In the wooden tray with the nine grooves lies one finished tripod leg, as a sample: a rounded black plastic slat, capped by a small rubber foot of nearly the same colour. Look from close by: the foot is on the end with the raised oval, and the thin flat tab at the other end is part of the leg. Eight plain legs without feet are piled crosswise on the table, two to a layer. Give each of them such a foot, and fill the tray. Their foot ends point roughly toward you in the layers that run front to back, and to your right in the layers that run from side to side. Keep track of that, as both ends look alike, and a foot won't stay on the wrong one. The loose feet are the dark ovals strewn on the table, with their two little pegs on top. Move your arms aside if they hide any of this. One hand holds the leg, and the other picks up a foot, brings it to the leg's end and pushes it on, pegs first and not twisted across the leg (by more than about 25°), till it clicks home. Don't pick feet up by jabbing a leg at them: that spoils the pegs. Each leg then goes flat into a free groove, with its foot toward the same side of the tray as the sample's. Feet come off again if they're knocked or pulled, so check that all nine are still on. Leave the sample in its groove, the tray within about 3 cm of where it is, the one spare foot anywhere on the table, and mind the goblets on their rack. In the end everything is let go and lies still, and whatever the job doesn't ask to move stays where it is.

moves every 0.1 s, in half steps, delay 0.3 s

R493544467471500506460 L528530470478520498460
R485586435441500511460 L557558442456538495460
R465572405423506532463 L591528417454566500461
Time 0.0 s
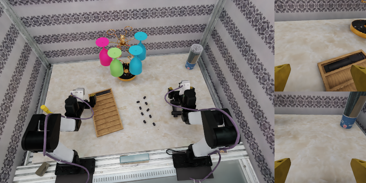C558 R564708388497535594600498504093 L420714380503538593600499497093

R447538387420514548483 L614488403460586503480
R431500384417528560491 L632440400476604504490
R423486380413540563500 L642414403486616503500
R420502367401556556500 L648412403492620501500
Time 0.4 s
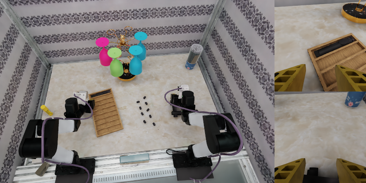C558 R561718379495557582600505502042 L427718372518552583598496481039

R421516353392566546500 L650416397494620498500
R422526349391578530500 L636428402500610494500
R423532352392588516500 L621430413507598492500
R427540362404592498500 L590450433507574492500
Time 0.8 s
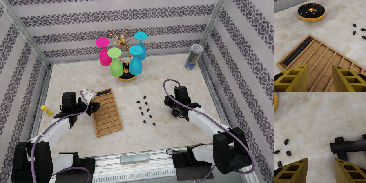C558 R547713366485580559593531482038 L446704363554556562576498435034

R431538378415594487500 L564464451505554492500
R453526408439580483500 L537478467501534492500
R473516434457564483500 L522480478500522494500
R500502454473544486500 L515482485500514494500
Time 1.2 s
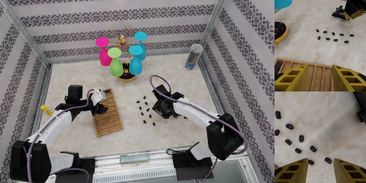C558 R529717349489597520577521440038 L463695354577554535541500409034

R510496469481528488500 L513480489500512494500
R516494475487516489500 L513478491500510494500
R514494479489510491500 L513478491498510494500
R512494481489506491500 L511482493498508494500
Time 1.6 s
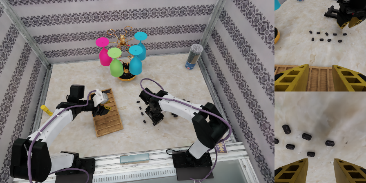C558 R522720341496600504559506419038 L464695351579554529534500406034

R511494483489504491500 L507492492498506496500
R511496483491502491500 L502500494
R511500483492500493500
R509500487494500496500
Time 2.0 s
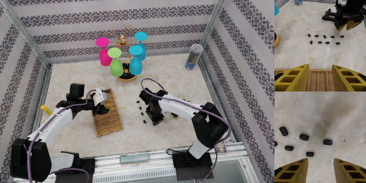C558 R522720341497600502555503416038 L466693351581552526531500405034

R507500492
R502500496
hold
hold
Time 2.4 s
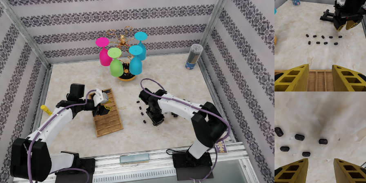C558 R523720339500600499554499416038 L466693350582551525529499404034

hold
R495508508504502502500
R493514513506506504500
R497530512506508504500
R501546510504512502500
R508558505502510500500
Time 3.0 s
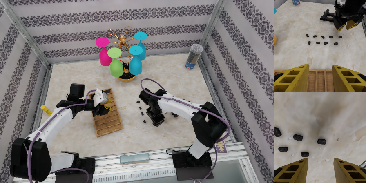C558 R524720339501600499554498416038 L466693350582551525529499404034

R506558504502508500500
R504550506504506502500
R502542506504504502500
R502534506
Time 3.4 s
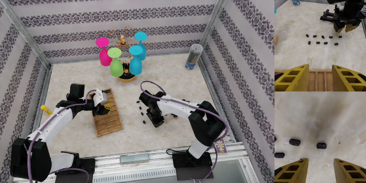C558 R524725338501600498551498414038 L466693350582551525529499404034

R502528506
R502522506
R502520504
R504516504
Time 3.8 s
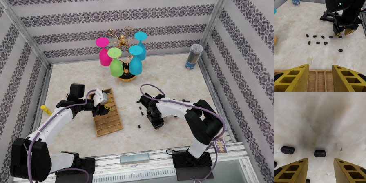C558 R525730338501600498550498413038 L466693350582551525529499404034

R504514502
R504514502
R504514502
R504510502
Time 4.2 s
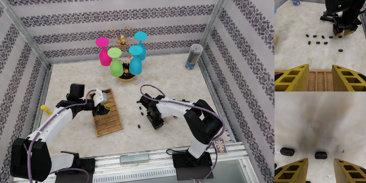C558 R524731338501600499550499413038 L466693350582551525529499404034

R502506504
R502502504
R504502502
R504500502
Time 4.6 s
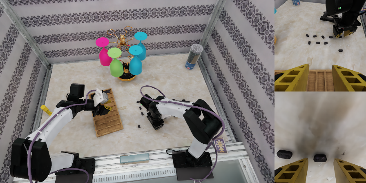C558 R525732338500600499549499413038 L466693350582551525529499404034

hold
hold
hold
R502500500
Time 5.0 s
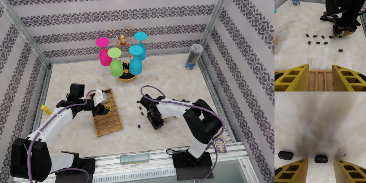C558 R525733338500600499549500413038 L466693350582551525529499404034

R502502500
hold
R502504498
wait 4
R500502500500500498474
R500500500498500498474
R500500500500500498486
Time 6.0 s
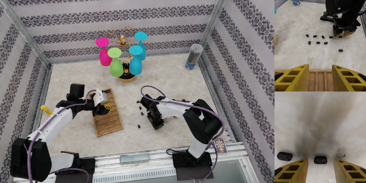C558 R525733338500600499549499413038 L466693350582551525530499404034

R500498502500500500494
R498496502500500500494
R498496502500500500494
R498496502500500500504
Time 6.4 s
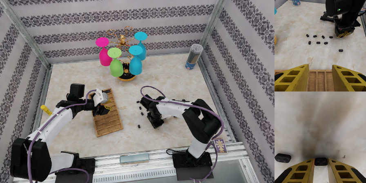C558 R525734338501600499549499413018 L466693350582551525530499404034

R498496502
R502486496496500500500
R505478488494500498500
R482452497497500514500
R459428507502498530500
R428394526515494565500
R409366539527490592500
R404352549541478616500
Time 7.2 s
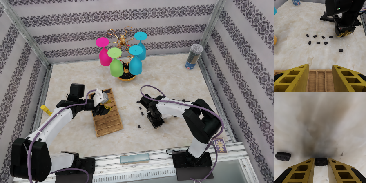C558 R525732338500600497549497413018 L466693350582551525530499404034

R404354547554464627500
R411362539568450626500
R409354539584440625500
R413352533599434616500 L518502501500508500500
